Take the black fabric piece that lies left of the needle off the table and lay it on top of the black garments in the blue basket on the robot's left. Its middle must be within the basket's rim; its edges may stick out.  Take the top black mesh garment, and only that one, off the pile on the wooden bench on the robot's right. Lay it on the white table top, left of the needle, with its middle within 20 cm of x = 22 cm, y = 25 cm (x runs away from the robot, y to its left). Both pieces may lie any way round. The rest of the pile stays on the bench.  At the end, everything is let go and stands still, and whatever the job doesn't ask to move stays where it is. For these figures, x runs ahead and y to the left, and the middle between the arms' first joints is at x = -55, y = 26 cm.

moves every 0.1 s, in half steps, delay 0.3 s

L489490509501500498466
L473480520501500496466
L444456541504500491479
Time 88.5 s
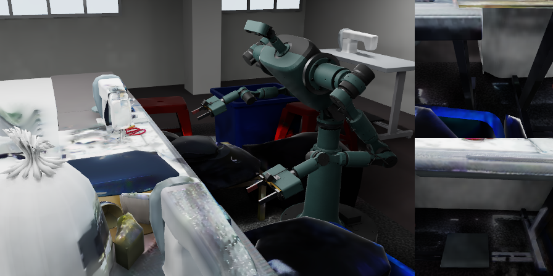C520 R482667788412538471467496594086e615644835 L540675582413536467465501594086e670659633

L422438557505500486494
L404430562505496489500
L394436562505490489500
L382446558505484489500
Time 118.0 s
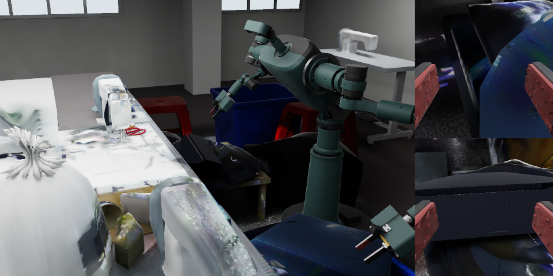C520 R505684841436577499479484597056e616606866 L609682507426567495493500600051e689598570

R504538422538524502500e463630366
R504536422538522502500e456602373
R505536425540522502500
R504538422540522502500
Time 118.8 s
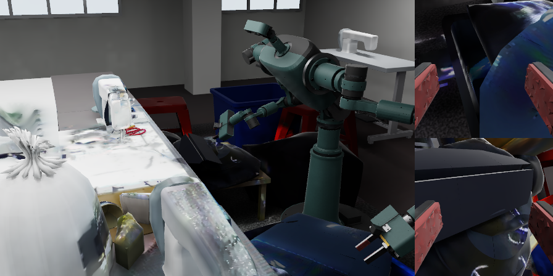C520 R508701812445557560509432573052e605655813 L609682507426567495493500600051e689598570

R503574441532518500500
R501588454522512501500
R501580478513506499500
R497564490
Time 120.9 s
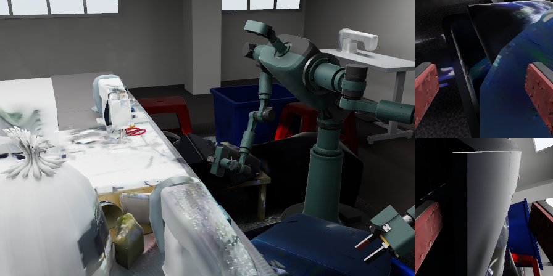C520 R502734807459522589525409534052e563665782 L609682507426567495493500600051e689598570

R499500502
hold
hold
hold
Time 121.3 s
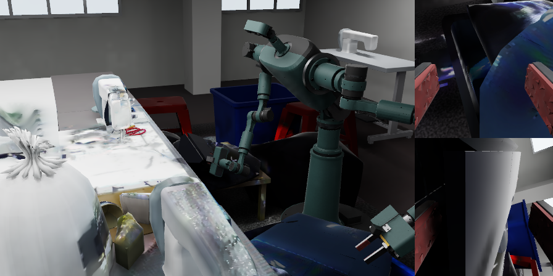C520 R501735809459521589525409532052e562665783 L609682507426567495493500600051e689598570

hold
hold
R500498500502500501460
R500496500503500502460
R500494500503500502462
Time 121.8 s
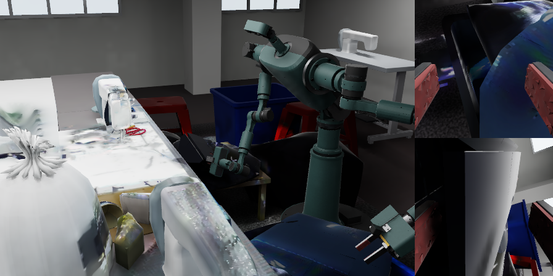C520 R501735809459521589525409532052e561665783 L609682507426567495493500600051e689598570

R500492500503500502480
R497492500505500503489
R497490500508500503490
R498494499504500501491
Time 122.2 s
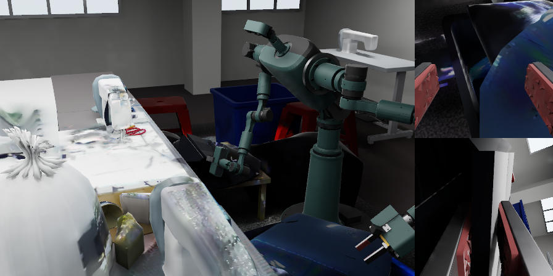C520 R501734810459518590526408530011e560665782 L609682507426567495493500600051e689598570

R500498500500500500491
hold
hold
hold
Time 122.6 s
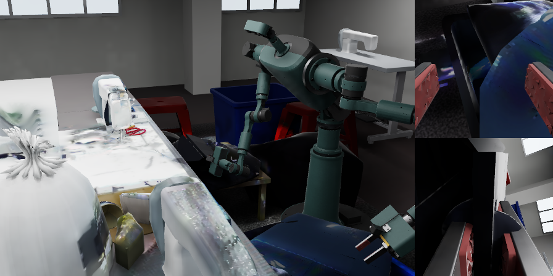C520 R501733809459515590528408528010e559665781 L609682507426567495493500600051e689598570

hold
R500490500
R499480502502500497491
R499458504505498493491
R499440509505496493491
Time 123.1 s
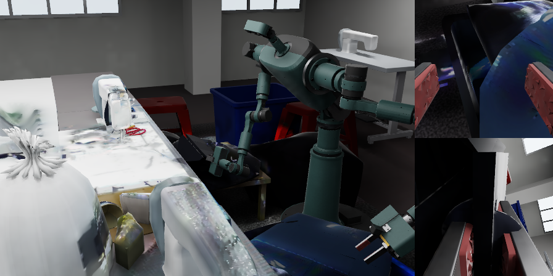C520 R501733809459516590528408529010e560665782 L609682507426567495493500600051e689598570

R498414513509490494491
R497396515513486492491
R494380518518480496491
R493368520522474496491
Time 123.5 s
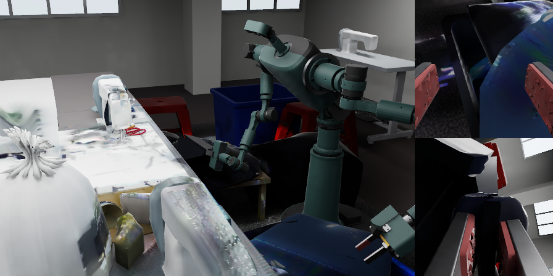C520 R500722810458515589522406526009e569666789 L609682507426567495493500600051e689598570

R494380518523472499491
R493396517522474504491
R493430513517482504491
R497458508510488503491
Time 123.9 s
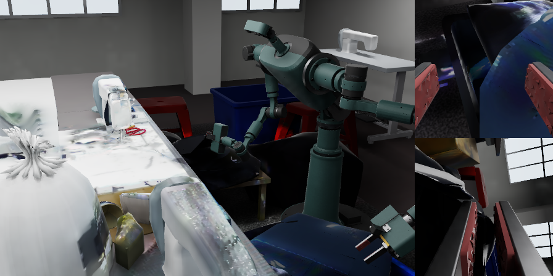C520 R498696814444504583515402515009e582666805 L609682507426567495493500600051e689598570

R500482503504494501491
R502494501
hold
hold
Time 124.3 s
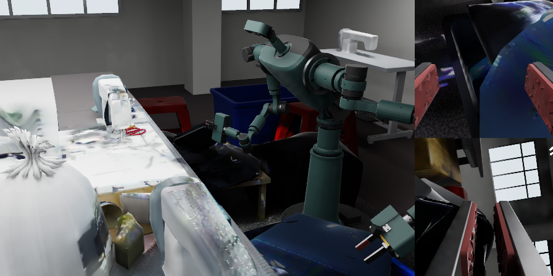C520 R497683816435495576516401507009e586664816 L609682507426567495493500600051e689598570

hold
hold
hold
R495502507
